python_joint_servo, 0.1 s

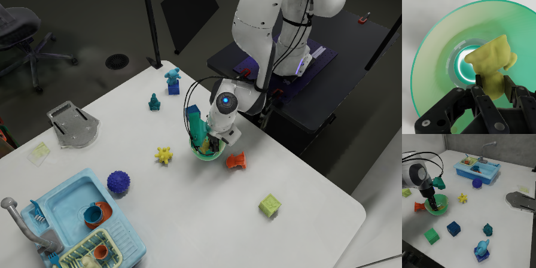R joints 8 40 -6 -127 -26 161 -109, 496 6 44, -6 -21 -98, -65 -74 19, 36. Camera 948 384 989, -40 -39 -83, -70 71 0
arm.servo_j([0.142, 0.700, -0.098, -2.209, -0.453, 2.806, -1.904])
arm.gripper.move(0.036)

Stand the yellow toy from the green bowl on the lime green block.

arm.servo_j([0.143, 0.688, -0.097, -2.217, -0.453, 2.800, -1.905])
arm.gripper.move(0.000)
